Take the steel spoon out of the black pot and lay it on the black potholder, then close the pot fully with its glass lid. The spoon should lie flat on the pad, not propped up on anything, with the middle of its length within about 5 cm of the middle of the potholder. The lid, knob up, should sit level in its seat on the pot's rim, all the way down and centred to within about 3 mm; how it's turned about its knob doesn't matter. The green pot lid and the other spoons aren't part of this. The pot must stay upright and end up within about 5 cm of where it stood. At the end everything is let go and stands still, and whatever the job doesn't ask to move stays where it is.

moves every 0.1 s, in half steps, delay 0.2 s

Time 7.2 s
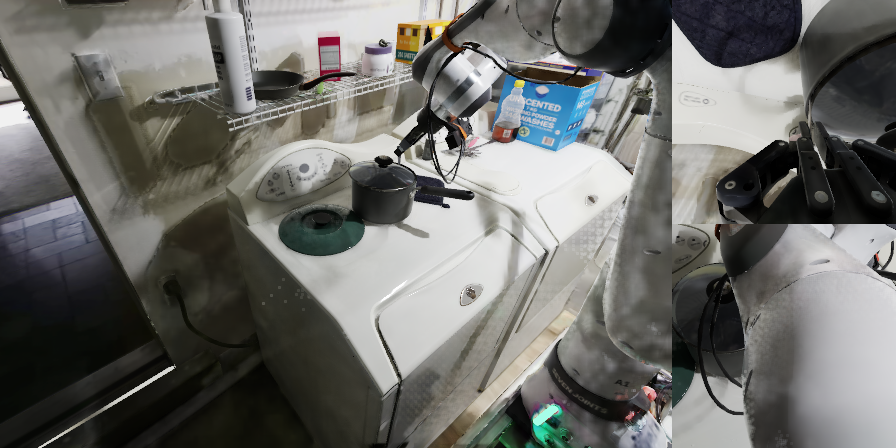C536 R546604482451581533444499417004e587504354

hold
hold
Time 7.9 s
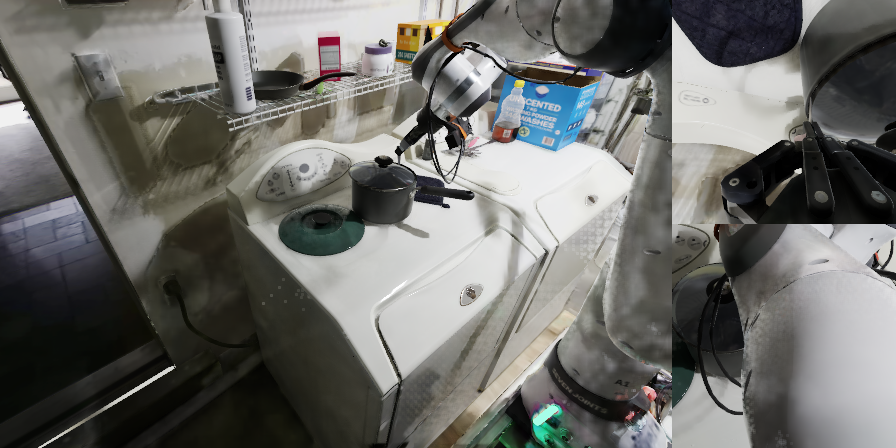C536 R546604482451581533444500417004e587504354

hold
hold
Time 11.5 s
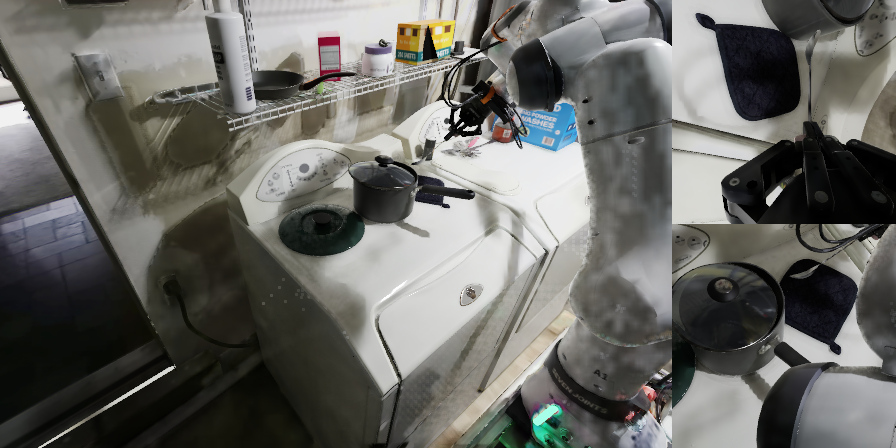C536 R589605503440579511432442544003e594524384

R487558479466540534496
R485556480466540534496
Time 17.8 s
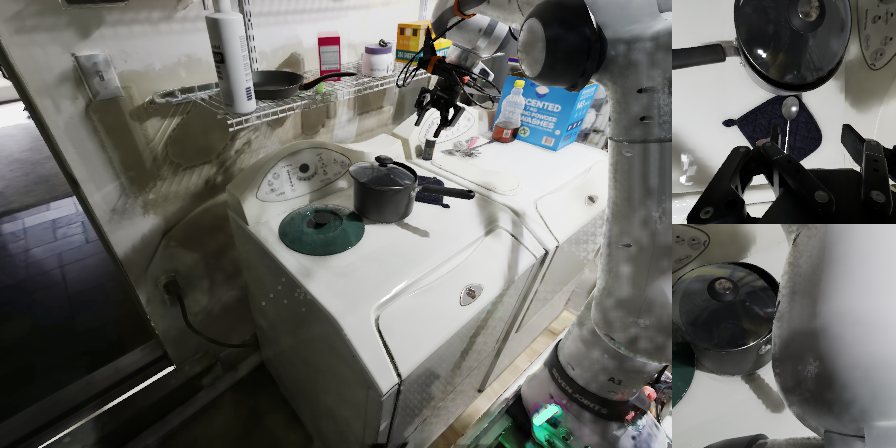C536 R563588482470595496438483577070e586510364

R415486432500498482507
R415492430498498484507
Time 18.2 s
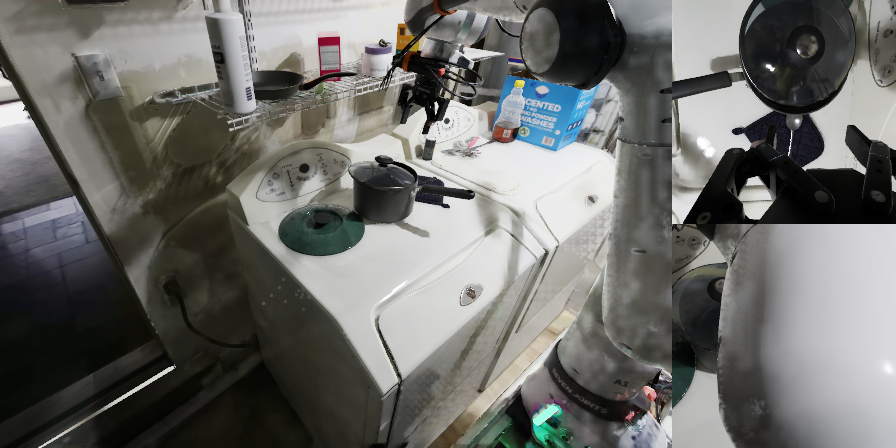C536 R551585475483598495435492576082e583508360

R447502444497498492506
R455500449497498494506
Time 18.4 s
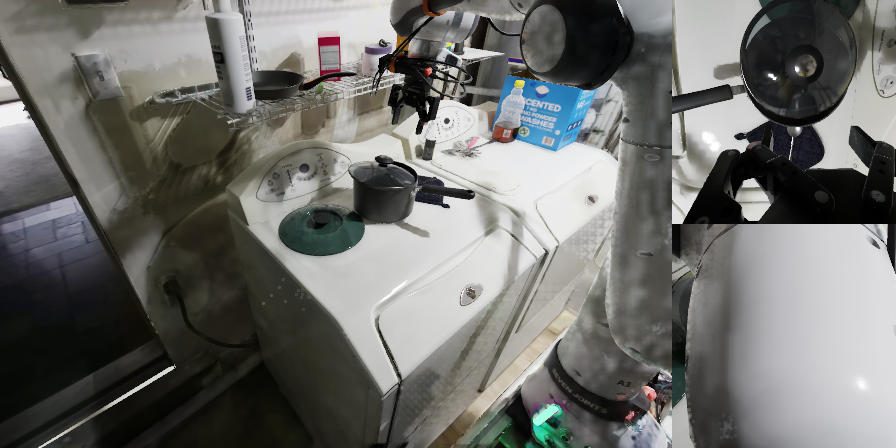C536 R546585472488599495435496576082e581507358

R459500449498498496506
R460498451496498497500
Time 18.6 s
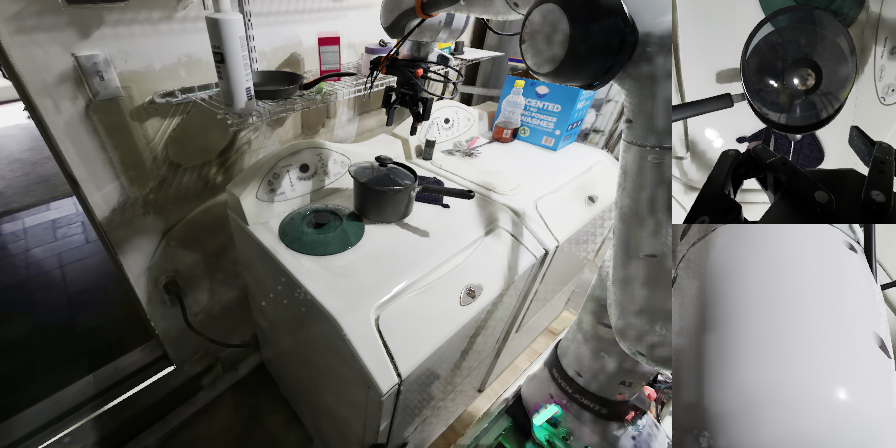C536 R543585470491599495434498575088e580507357

R464498452
R469498458496498499500
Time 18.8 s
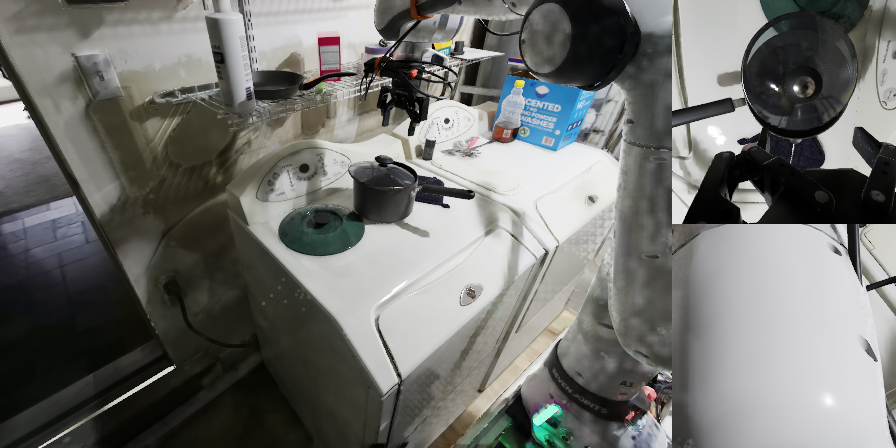C536 R541585468493600495434499575088e580507357

R473498461
R473496463
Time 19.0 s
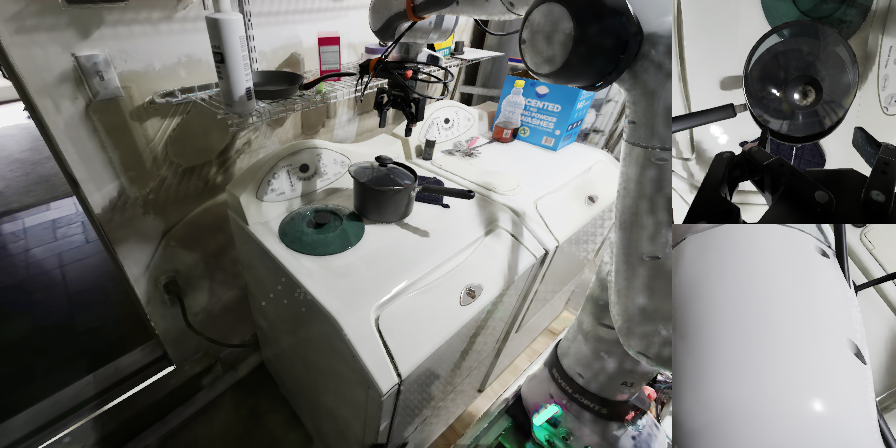C536 R539585466494600494434501575088e579507356

R473496463498498500500
R473494463
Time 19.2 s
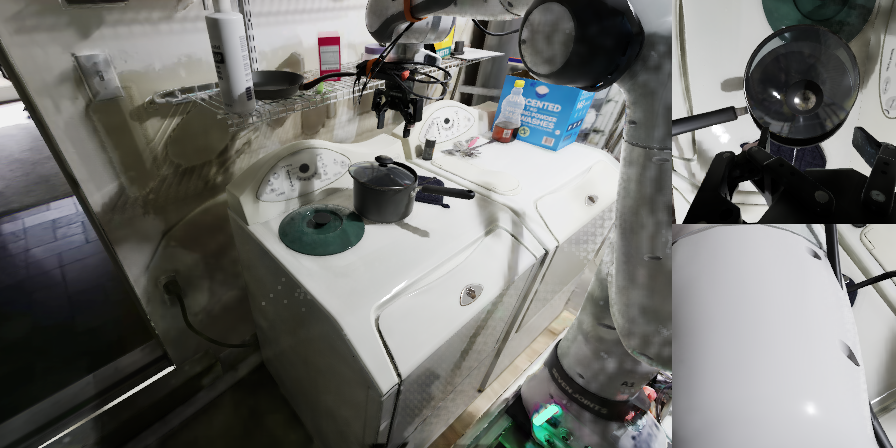C536 R538585466495600494434501575088e579507356

R478496466
R482496470
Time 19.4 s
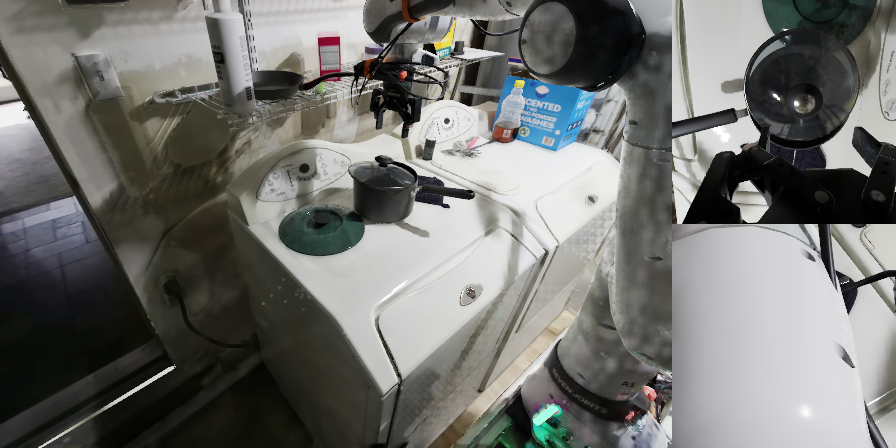C536 R537585465496600494433502575088e579507355

R486496471
R489496473
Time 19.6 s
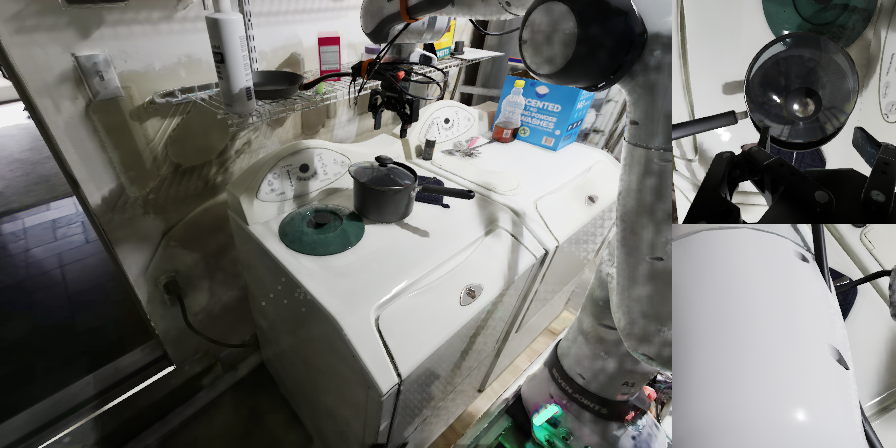C536 R536585464497600494433502575088e579507355

R489496473
R491498475
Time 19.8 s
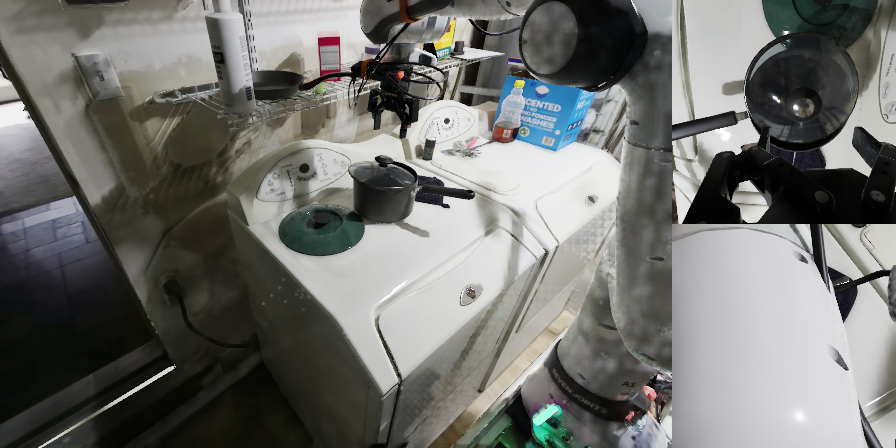C536 R536585464497600494433502575088e579507355

R493500479
R498502486
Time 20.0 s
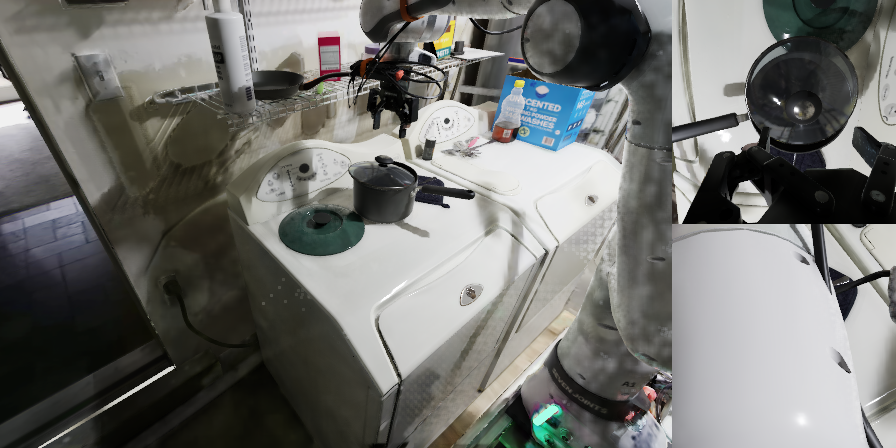C536 R535584463496600494433502574088e579506354

R499504494
R500504502
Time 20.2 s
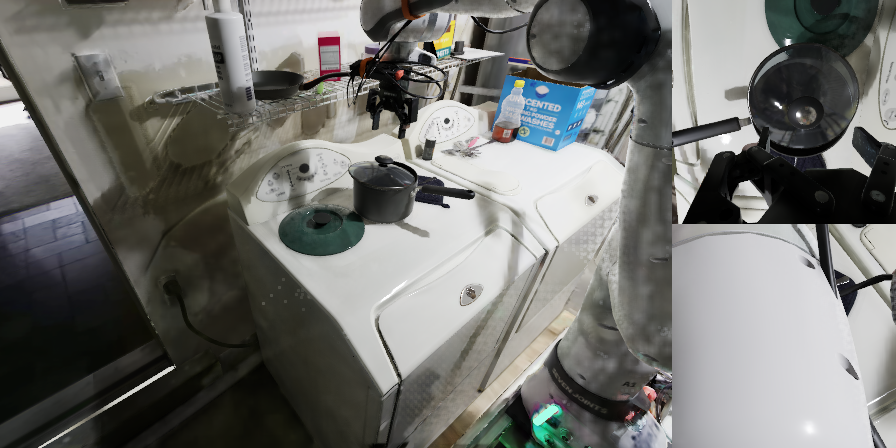C536 R534584461495600493433502574088e580506354

R499504506
R499502508
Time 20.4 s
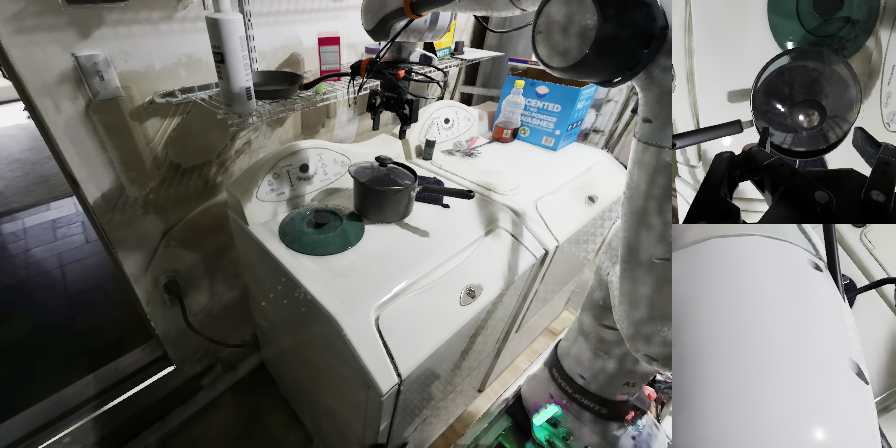C536 R535585460495600492433502574088e581506353

R497502510
R497502510
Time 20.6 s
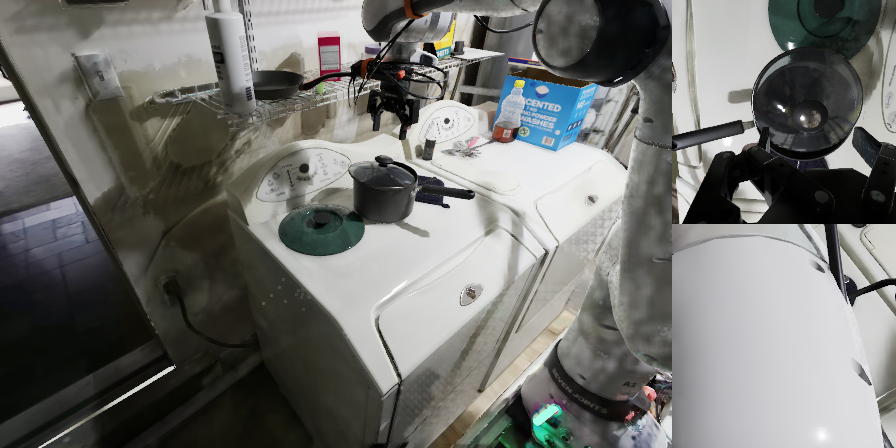C536 R535585460495600492433502574088e581505353

R497502508
R499502508
R499502506
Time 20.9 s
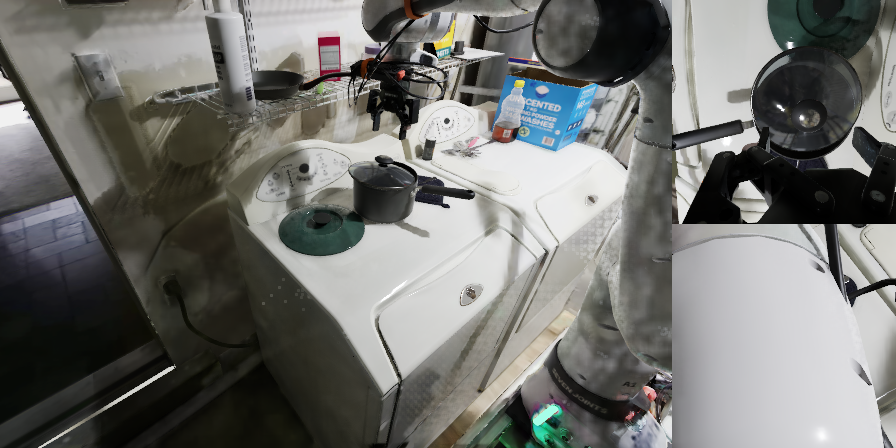C536 R534585460495600493433502574088e581505353

R500502504
R500502504
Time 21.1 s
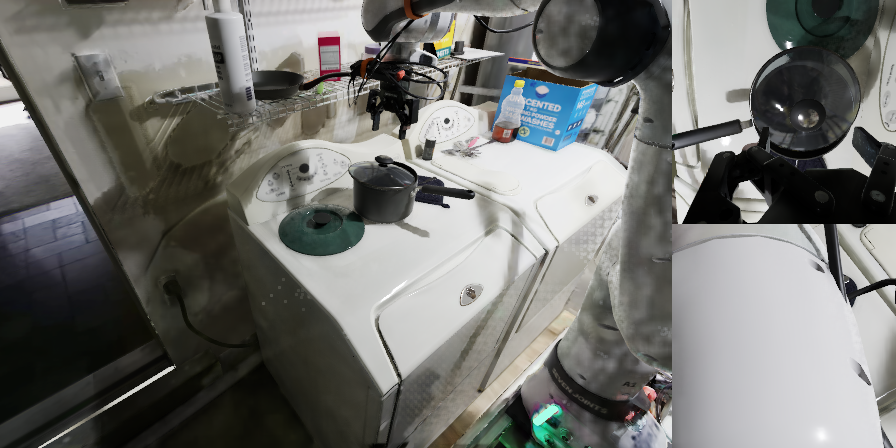C536 R534584461494600493433501574088e581505353

R500502504
R500502504
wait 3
